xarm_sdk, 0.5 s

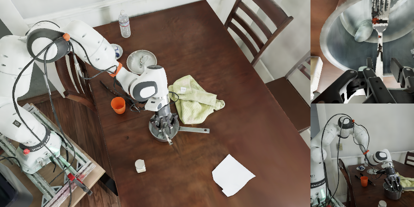R 423 -428 81, -33 -49 -81, 83 -56 -1, 35. Camera 109 -629 1123, 34 30 -89, 64 -76 0
arm.set_servo_cartesian([423.0, -427.6, 80.9, -179.6, 36.1, 56.5])
arm.set_gripper_position(333)

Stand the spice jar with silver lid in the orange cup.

arm.set_servo_cartesian([334.6, -430.6, 151.9, -179.6, 21.6, 54.9])
arm.set_gripper_position(747)
